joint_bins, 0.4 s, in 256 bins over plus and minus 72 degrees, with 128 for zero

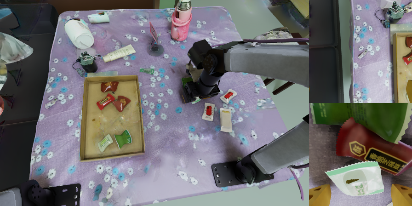R joints 18 101 60 -48 0 10, 282 -216 17, 1 0 -100, 14 -99 0, 56. L joints 12 78 102 -85 6 11, 275 347 319, 49 -1 -87, -2 -100 0, 93. Camera 29 12 559, 41 -10 -90, -13 -99 5

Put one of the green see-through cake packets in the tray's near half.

128 128 128 128 128 128 129 128 128 128 128 128 128 255
